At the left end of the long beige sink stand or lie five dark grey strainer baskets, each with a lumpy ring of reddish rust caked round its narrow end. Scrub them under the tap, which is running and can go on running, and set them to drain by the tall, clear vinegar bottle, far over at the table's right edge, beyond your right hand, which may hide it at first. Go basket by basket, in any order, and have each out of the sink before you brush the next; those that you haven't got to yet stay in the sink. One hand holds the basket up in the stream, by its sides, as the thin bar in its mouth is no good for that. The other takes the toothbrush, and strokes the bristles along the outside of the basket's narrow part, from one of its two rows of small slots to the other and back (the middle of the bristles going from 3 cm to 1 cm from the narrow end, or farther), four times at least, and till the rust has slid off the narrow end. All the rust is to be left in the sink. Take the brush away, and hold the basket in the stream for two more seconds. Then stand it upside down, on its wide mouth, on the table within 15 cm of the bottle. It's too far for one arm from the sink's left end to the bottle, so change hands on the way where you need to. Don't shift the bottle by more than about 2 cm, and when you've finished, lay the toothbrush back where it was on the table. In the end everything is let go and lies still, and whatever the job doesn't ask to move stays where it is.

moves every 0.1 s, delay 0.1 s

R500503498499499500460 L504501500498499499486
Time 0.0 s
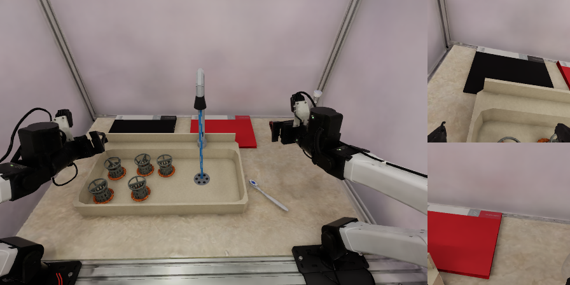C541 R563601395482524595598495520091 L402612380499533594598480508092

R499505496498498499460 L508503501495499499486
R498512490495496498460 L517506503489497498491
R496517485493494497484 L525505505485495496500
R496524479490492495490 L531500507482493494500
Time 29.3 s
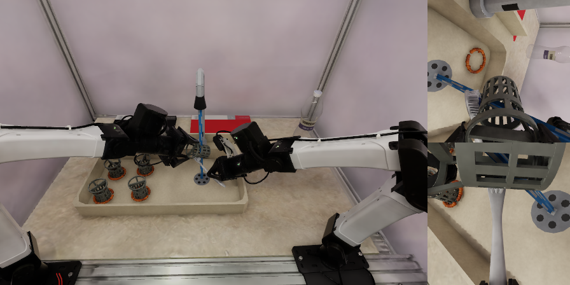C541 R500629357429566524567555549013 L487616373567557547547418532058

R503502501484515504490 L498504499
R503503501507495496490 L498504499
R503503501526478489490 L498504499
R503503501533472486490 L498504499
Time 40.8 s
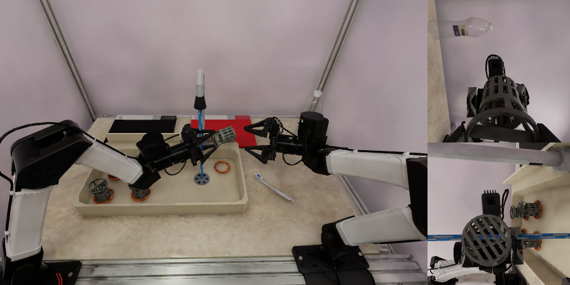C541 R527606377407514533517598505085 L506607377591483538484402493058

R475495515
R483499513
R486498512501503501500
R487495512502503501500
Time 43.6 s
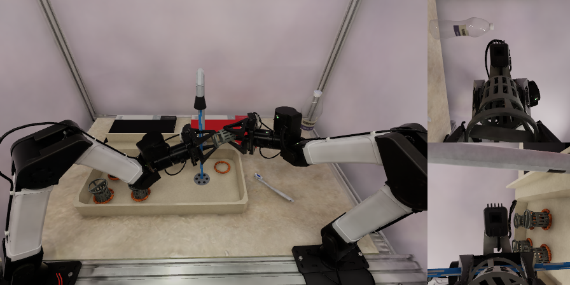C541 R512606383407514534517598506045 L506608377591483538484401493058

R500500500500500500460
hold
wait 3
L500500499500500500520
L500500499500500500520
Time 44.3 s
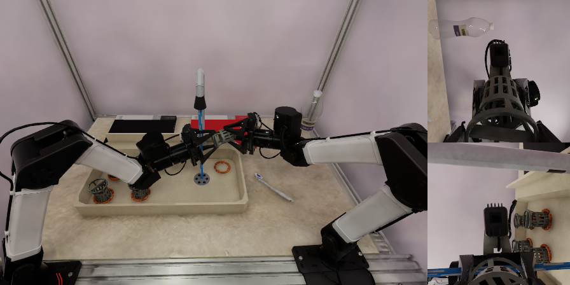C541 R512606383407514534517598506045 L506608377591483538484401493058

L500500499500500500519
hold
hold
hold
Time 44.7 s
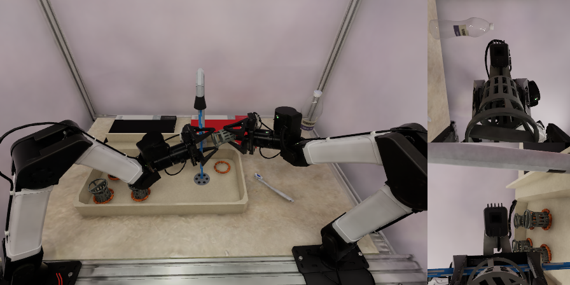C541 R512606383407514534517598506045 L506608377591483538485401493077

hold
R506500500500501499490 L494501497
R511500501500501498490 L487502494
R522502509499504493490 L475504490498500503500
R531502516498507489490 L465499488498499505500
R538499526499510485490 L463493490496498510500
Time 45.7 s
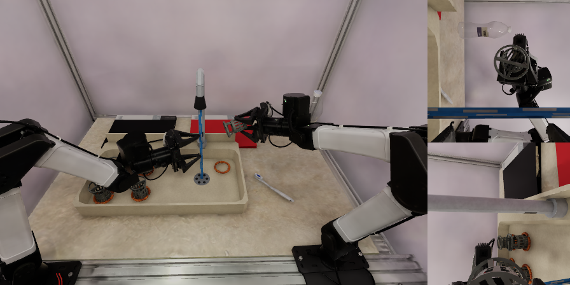C541 R523604394415527545532595503045 L493611372591499541498400503077

R528523519493509482490 L481513495493500517500
R532524523493510481490 L478509494492499518500
R534527523492510479490 L477508493492499519500
R529523519493509482490 L479507494493500517500
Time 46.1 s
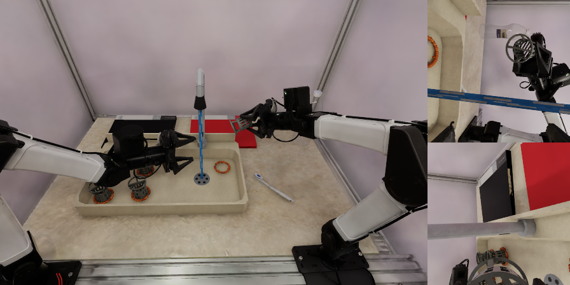C541 R530607402425541552546589497045 L488615371589517541514402512077

R532522521493510481490 L477505495493499518500
R534525521493510480490 L476504497493499519500
R531522519493509482490 L480499498495499516500
R534523521493510481490 L479494499495499516500
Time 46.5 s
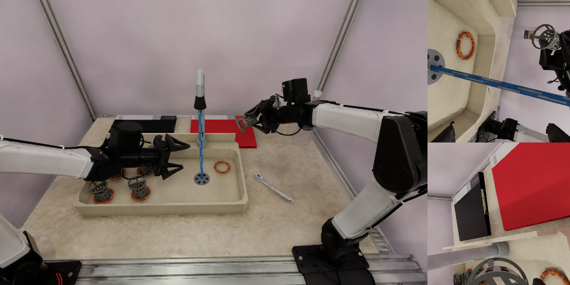C541 R537610410438553557559580489045 L481620368584538539531408522077

R536525521493511480490 L476494498495498517500
R531521517494509483490 L479494499496498515500
R535523520493510481490 L476495498495498516500
R537524520493511480490 L474496497494498518500
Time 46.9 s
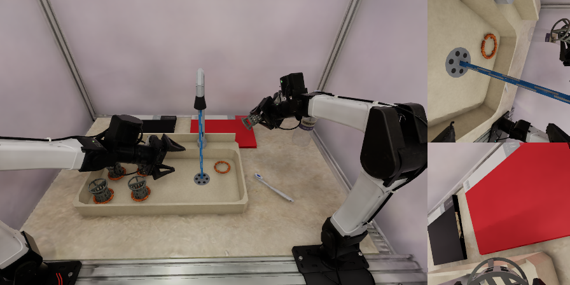C541 R544614419452563561569570481045 L476622366577553536544415530077

R533520518494510482490 L477494498495499515500
R536523519493511481490 L475494497495498516500
R539525519493512480490 L472496495494498518500
R535521517493510483490 L475494496495499516500
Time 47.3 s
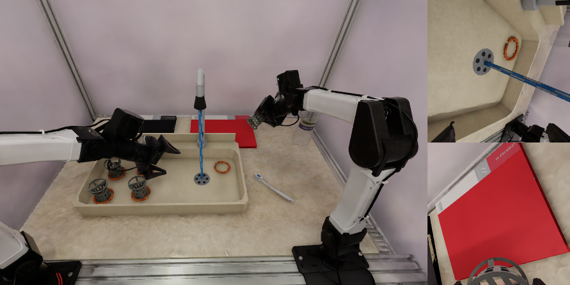C541 R550618427468571563577558473045 L470624365567567531556426537077

R538524518493511482490 L474494497495499517500
R540525518493512480490 L471499496493499518500
R536521516494511482490 L474500496494499517500
R538524517493512481490 L472504495492498518500
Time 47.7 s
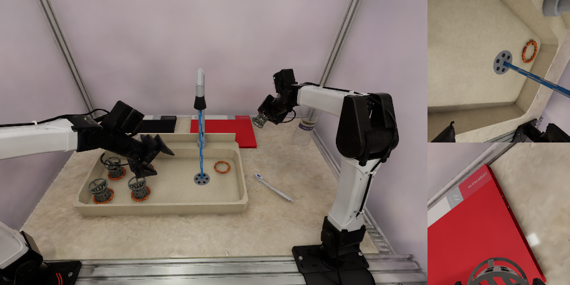C541 R558623435486576564581546464045 L464624364556578527566438542077

R540525517492512480490 L471508493491498520500
R538521516493511482490 L473506495492498518500
R540523516493512481490 L472505495491499519500
R543525515492513480490 L469505494491499520500
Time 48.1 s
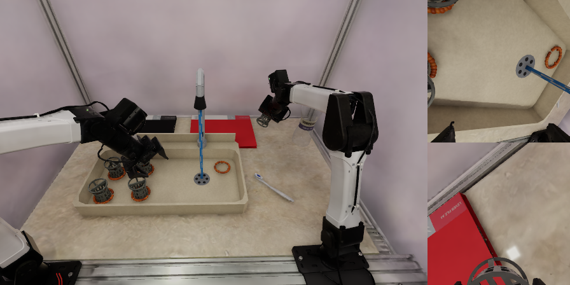C541 R564628444503578563583533456045 L459626362543588521573452548077

R539521513493511481490 L472503495492499518500
R541524514492512480490 L470504493491499519500
R542525512491512480490 L469504492491499520500
R539522511492512481490 L471502493491499519500
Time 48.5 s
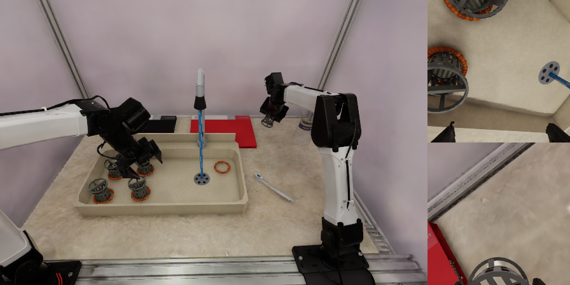C541 R572634452520577561583520447045 L453628360529595514579468552077

R535525505492510484490 L472502493492499518500
R531526497492508486490 L473501493493499516500
R527523495493507489490 L475499494494499514500
R524519496494506490490 L478498495495499512500
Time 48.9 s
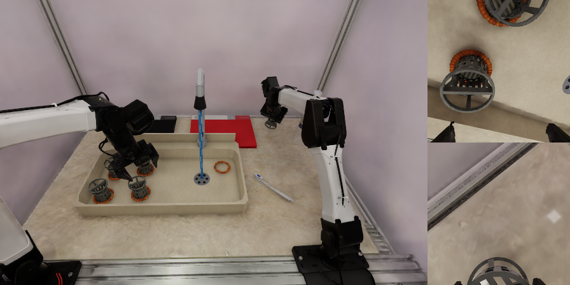C541 R577641457533575557580509441045 L448631359515599507582484555077

R522515498495505492490 L481497497495499511500
R519510497496504493490 L485496498497500508500
R517510495496504494490 L486496499497500507500
R516510494496503495490 L487495498498500507500
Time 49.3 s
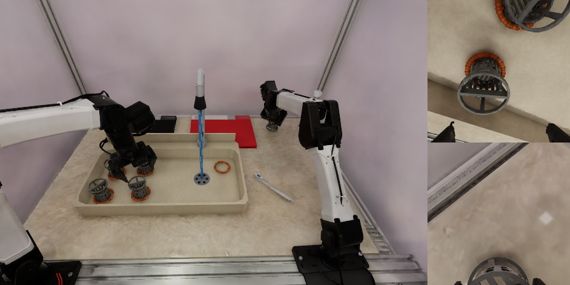C541 R579645458538575555579505439045 L445632358508600504582491556077

R515512494496503495490 L487495499498500507500
R514514494496503496490 L487495499497500507500
R514515494496503496490 L488496499497500507500
R514514493496503496490 L489495499498500506500
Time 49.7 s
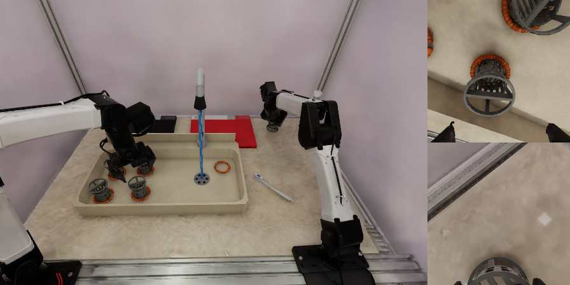C541 R580646458538574555579504438045 L443632358505600502582494556077

R514513493496503496490 L490495499499500505500
R515511492496503496490 L491494499499500504500
R515512491495502496490 L492494500499500503500
R515512490495502496490 L492494500499500503500
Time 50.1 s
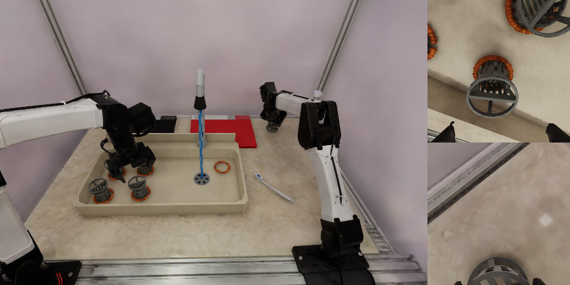C541 R580646459538574555579505438045 L443632357503600502582496557077

R515513490494502496490 L493494500
R513511490495502496490 L494496499
R509506494497502497490 L496499499
R504505494497501498490
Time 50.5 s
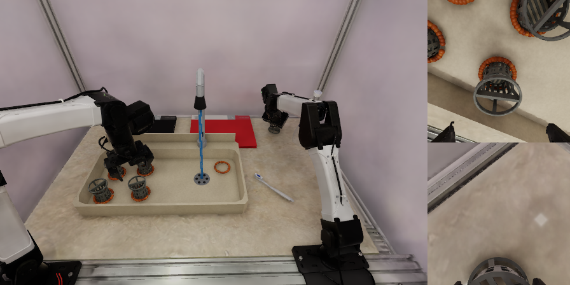C541 R583648458541574553578502437045 L441631357501600501582498557077

R500502496
R499502496
R498502497
R498502497
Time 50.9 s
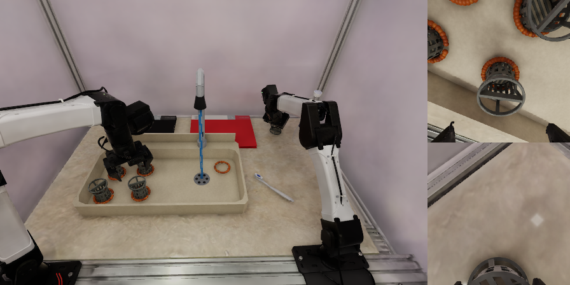C541 R584648457543574552577500436045 L440631357500600501583499556077

R499502498
R499502498
R499502499
R499502499
R499502499
R499501499
R499501499
R499501499
R499501499
R499501499
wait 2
R499501499499499500524
R499501499499499500524
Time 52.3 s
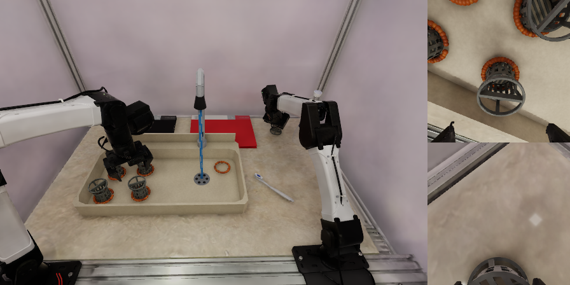C541 R584649457543574551577499436045 L440631357500600501583499556077

R499501500499499500523
R499498504
R499496507504500501500
R499495507504500500500
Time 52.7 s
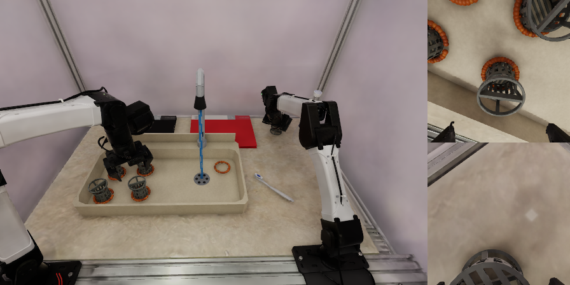C541 R584650455543576548577497437068 L440631357500600501583499556077

R498488506504500500500
R496481503504500500500
R493467497504500500500
R489451491504499500500
R482446481504494500500
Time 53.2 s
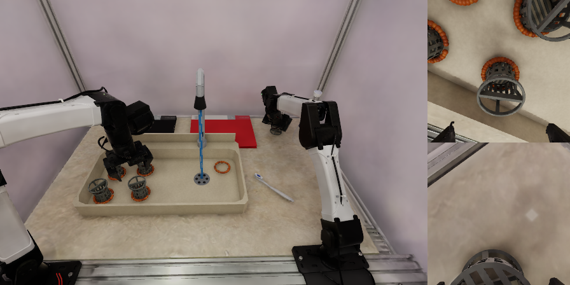C541 R584650454543577548577496437068 L440631357500600501583499556077

R476440473505489501500
R473449464505484501500
R472464463505480501500
R477479475505483501500
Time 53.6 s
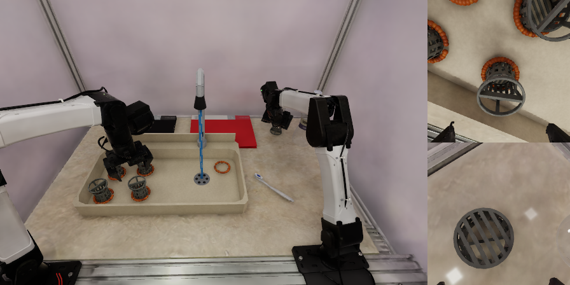C541 R579641444538578550583495445068 L440631357500600501583499556077

R476488477505481502468
R475489477506480502468
R478487478506482502480
R476480477508480503500
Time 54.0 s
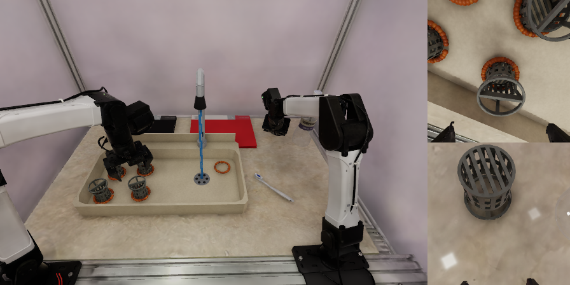C541 R574643433529580553591493460037 L440631357500600501583499556077

R474477478509478503500
R478481479507481503500
R478484476506480502500
R477485475507479503500
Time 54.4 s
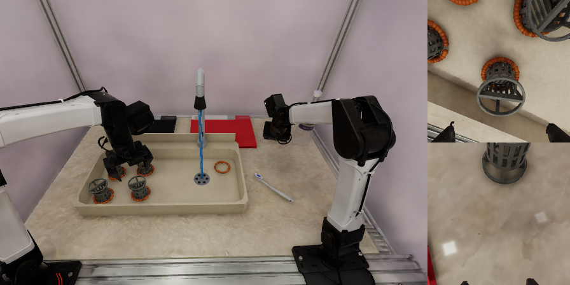C541 R570643423518580557597495476037 L440631357500600501583499556077

R481489476506482502500
R481488472505480503500
R480486473506478503500
R483489475505481503500
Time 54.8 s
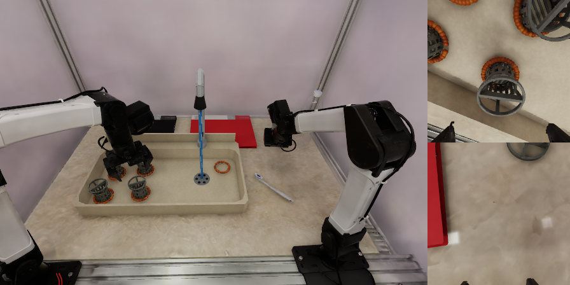C541 R566643414508580559600496493037 L440631357500600501583499556077

R483490471505479502500
R482490470505478503500
R484492472505481502500
R485492469504479503500
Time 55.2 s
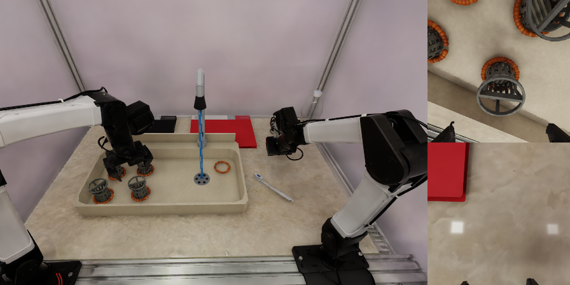C541 R564644403496581559599497510037 L440631357500600500583499556077

R486492467505478503500
R488495470504480502500
R491495467504479502500
R492496466503478502500
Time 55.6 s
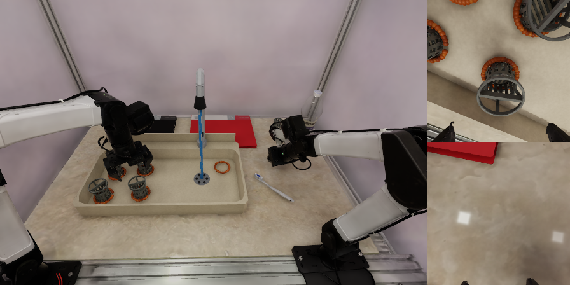C541 R562644392485581557596498528037 L440631357500600500583499556077

R493499468502481502500
R495499464501480502500
R496501463500480502500
R497504462499481501500
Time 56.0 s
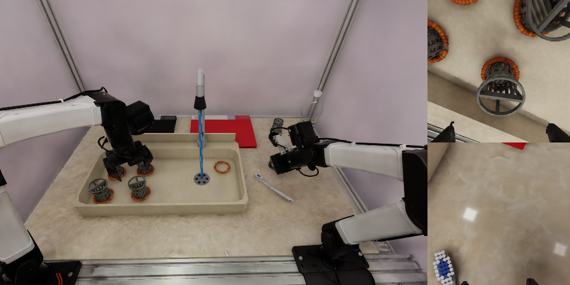C541 R561644383475579555590498544037 L440631357500600500583499556077

R497504464499482501500
R496504468499484501500
R497505471499486501500
R497505475498488501500
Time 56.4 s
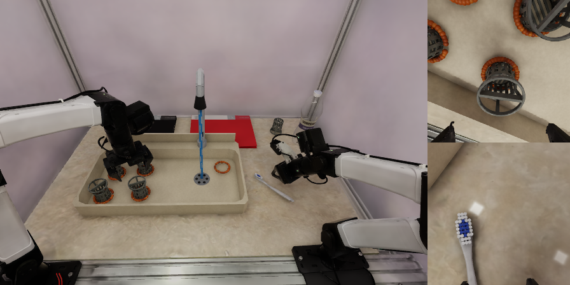C541 R562644374467579551582498557037 L440631357500600500583499556077

R497504478498490501500
R497503482498491502500
R498504483499492502500
R498503484499493502500
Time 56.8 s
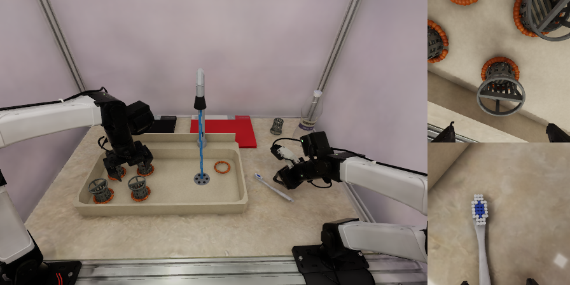C541 R562645370463580547577498563037 L440631357500600500583499556077

R497504483499493502500
R497503484499493502500
R497503487499495502500
R497502490498496502500
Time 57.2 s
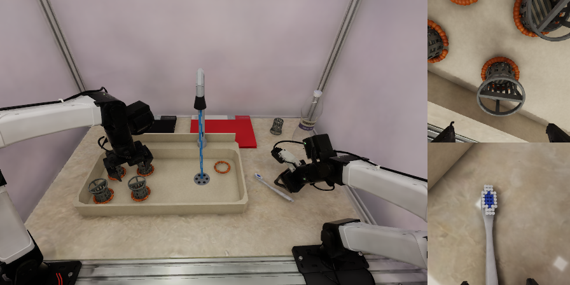C541 R562645367461580546574498567037 L440631357500600500583499556077

R497502493498497502500
R497502494499498502500
R497501495499498502500
R497501495499498502500
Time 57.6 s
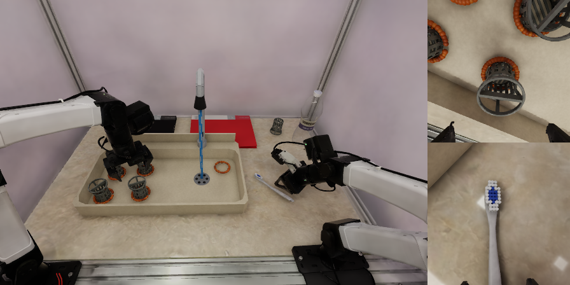C541 R562645366461580545573498568037 L440631357500600500583499556077

R497501495
R498501496
R499501498
hold
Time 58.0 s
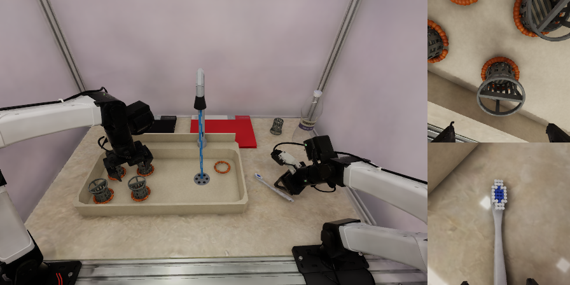C541 R561646365459580543572500569037 L440631357500600500583499556077

hold
hold
hold
R501505500497500503500 L501506500
R502509500494500506500 L501512501
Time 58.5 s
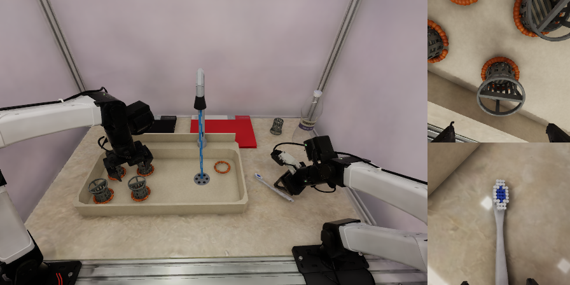C541 R561646364458580543572500569037 L440631357500600500583499556077

R502516500491500510500 L501522502
R499518500491499511500 L502527503
R496515501493497511500 L503527505
R494508503497497509500 L504520506
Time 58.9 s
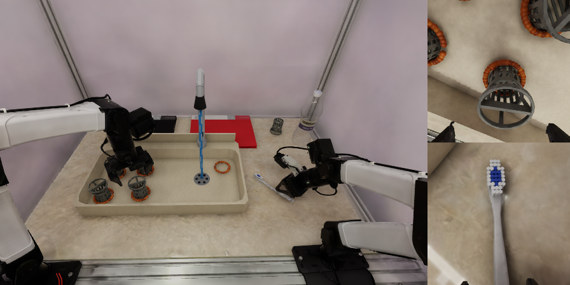C541 R564652363454582535574514566037 L440637356499600498583502556077

R494506505500497507500 L504513507503500498500
R495506505502497505500 L504509506503500498500
R496507505502498503500 L503507504
R497507505502498502500 L502507503
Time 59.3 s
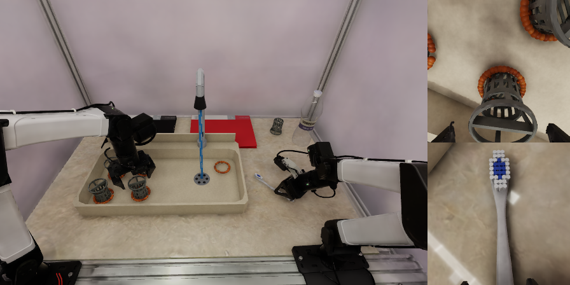C541 R563655363448580531572521566037 L440641357500600499582501557077

R497506506503499502500 L501507503
R497506505503499502500 L501507503
R498507505502499502500 L501507502
R498503505 L501505502
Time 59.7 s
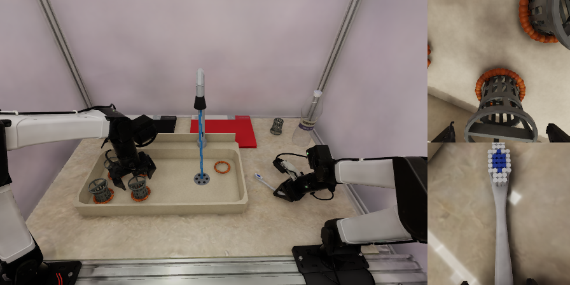C541 R562658363447579531571521567037 L441643357500600500582500557077

R499502504 L500503502
R499503501 L500502502
R499503501 L500502501
R499503501 L500502501
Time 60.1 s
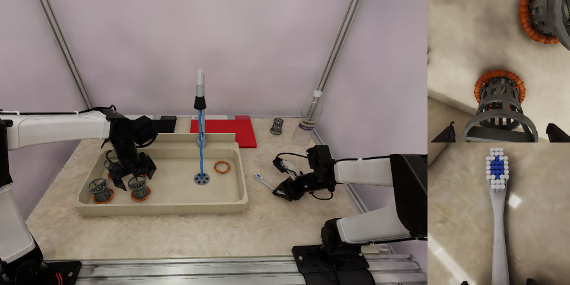C541 R562658364446578532571521568037 L441643358500600500582500557077

R500503500
R500503499
R500503498
R500503498
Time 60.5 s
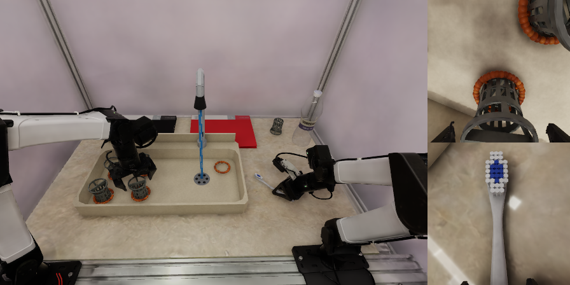C541 R562658365446578532570521568037 L441644358500600500582499557077

R500502498
R501502498499500499464 L499500500500500500460
R501502498499501499464 L500499500500500500460
R501501499500501499480 L500499500500500500460
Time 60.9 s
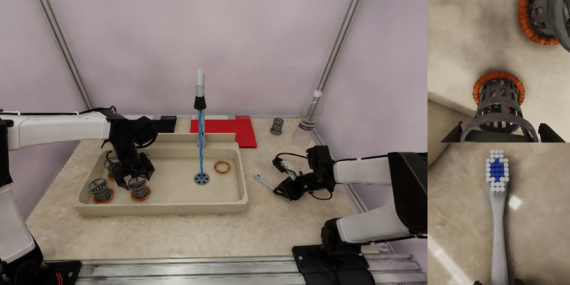C541 R562658364445578532570521568016 L441644358500600500582499557061

R502500500500501499489 L500499500500500500460
R502500500500501499489 L500499500500500500460
R502500500500501499489 L500499500500500500460
hold
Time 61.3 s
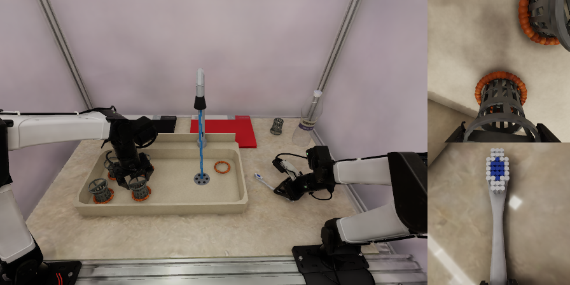C541 R562658364445578532570521568012 L441644358500600500582500557058

hold
hold
hold
hold
hold
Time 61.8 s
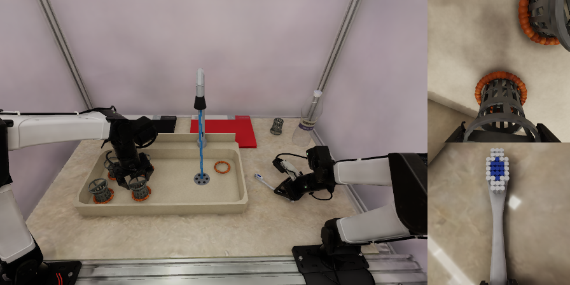C541 R562658364446578532570521568012 L441644358500600500582500557058

R500495500 L500492500
R499489500 L500485500
R499475500 L506473502502500497490
R499462502 L511461505504500494490
R495449504 L521461507508500489490
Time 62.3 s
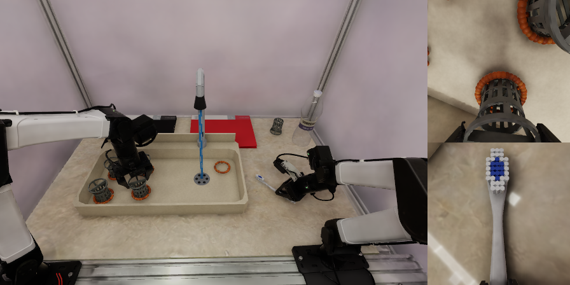C541 R563656363448579531571521567012 L441641358501600501582499557058

R491443504 L528465506510500485490
R490455500 L526472503509500486490
R482461493497499502490 L533474507511500483490
R476465489496499502490 L541477509513500480490
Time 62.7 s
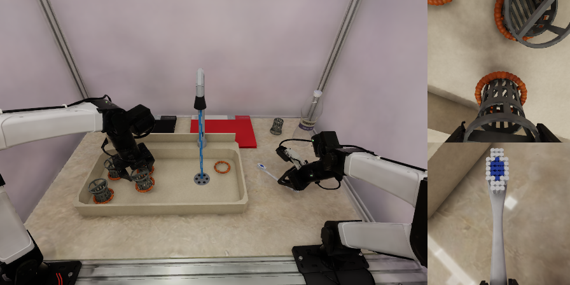C541 R562643364448579533572519567012 L445635361508599507582489557058

R476468492497500502490 L539480508513500481490
R472468493499501503490 L540480508513500480490
R469471493499503504490 L540479509513500479490
R467473493500503504490 L539479509513500480490
